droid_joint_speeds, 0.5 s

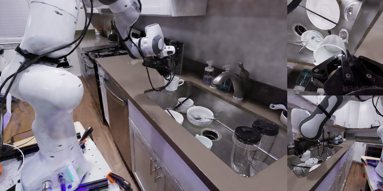R joints 25 27 -8 -110 -14 154 29, 673 206 80, 33 -5 -94, -5 100 -7, 7. Camera -16 -494 471, 52 72 -46, 81 -59 -2

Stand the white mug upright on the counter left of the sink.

[0.07, 0.15, 0.08, 0.26, 0.02, -0.12, -0.01, 1.00]
